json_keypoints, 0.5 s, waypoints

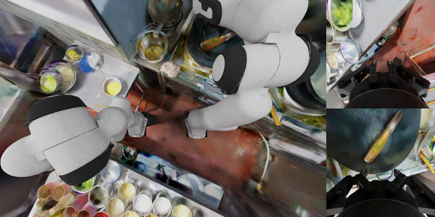R 559 -307 232, -16 -22 -96, -51 -82 28, 85. L -185 539 105, -31 -18 -93, 84 42 -36, 35. Camera -8 -32 864, 12 7 -99, 1 -100 -7
{"right": {"points": [578.7, -280.0, 347.5, 585.9, -264.1, 217.7, 532.7, -349.6, 246.6]}, "left": {"points": [-148.4, 560.1, 216.9, -162.4, 550.3, 94.9, -208.5, 527.3, 114.5]}}

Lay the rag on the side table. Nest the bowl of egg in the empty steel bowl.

{"right": {"points": [440.9, -145.7, 326.3, 441.4, -144.5, 195.3, 450.0, -240.7, 236.6]}, "left": {"points": [18.3, 567.0, 243.5, -1.4, 566.7, 121.9, -52.6, 565.7, 142.7]}}
